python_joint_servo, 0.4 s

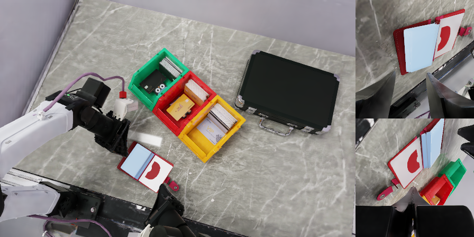R joints 85 89 31 13 17 -74, 111 37 59, 36 66 -66, 29 59 75, 0. L joints -9 90 47 -46 34 7, 198 192 54, -6 -56 -83, -24 -80 55, 49. Camera 143 -4 766, 26 7 -96, 27 -96 0
right.servo_j([1.487, 1.558, 0.539, 0.230, 0.301, -1.287])
right.gripper.move(0.000)
left.servo_j([-0.151, 1.578, 0.821, -0.809, 0.594, 0.127])
left.gripper.move(0.049)

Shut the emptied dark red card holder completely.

right.servo_j([1.500, 1.641, 0.497, 0.408, 0.287, -1.303])
left.servo_j([-0.145, 1.593, 0.793, -0.820, 0.611, 0.154])
left.gripper.move(0.050)
